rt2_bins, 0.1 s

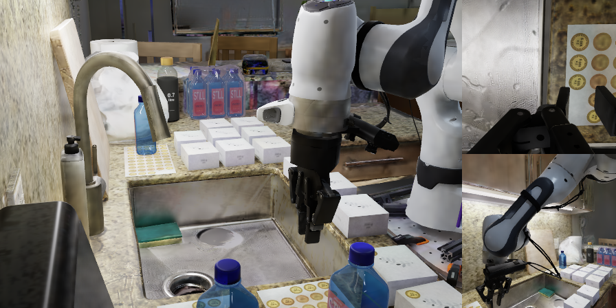R 478 183 96, 3 1 -100, 16 99 2, 22. Camera 875 772 459, -39 -87 -32, -91 41 0

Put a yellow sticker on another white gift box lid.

0 148 126 127 128 128 128 134
